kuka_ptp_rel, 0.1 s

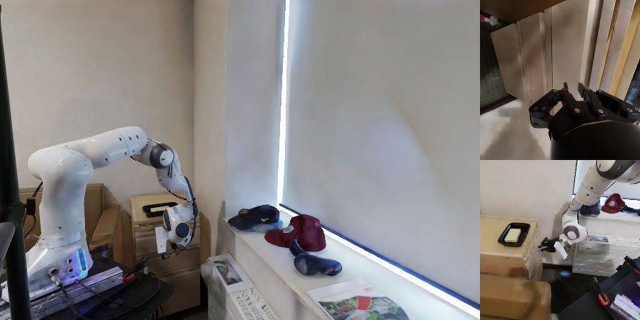R joints -7 72 10 -93 114 135 -80, 635 161 -121, 51 70 -51, 30 41 86, 30. Camera -380 -806 543, 88 45 -13, 45 -89 2

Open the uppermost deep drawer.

PTP_REL {A1 0.19, A2 0.21, A3 0.11, A4 0.47, A5 -0.01, A6 0.23, A7 0.23}
GRIP(29.8)
